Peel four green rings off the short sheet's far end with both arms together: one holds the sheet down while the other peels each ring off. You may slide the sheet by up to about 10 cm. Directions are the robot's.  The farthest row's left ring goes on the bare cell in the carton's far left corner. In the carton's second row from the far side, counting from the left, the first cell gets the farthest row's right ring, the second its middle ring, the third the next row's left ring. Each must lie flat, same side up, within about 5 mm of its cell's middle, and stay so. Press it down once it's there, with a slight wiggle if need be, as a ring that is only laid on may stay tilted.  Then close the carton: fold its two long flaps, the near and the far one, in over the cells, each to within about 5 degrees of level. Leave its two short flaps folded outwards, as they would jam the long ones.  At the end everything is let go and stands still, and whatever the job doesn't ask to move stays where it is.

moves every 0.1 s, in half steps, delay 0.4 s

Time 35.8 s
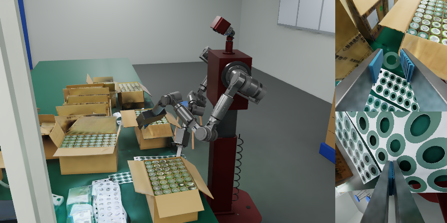C521 R514730667478585453529552581000e541665767 L464683680458570557580499560029e541659601

L514496600504500502500
L513498592
L512504582
L505516555e495488528
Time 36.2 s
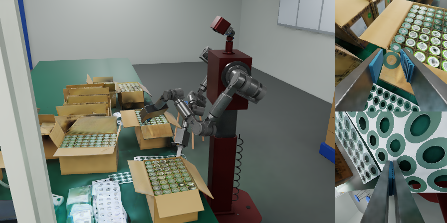C521 R514730667478585453529552581000e541665767 L466682701458570558580499560029e539659616

L499526532e497494510
L497532514
L495528510
L498516504
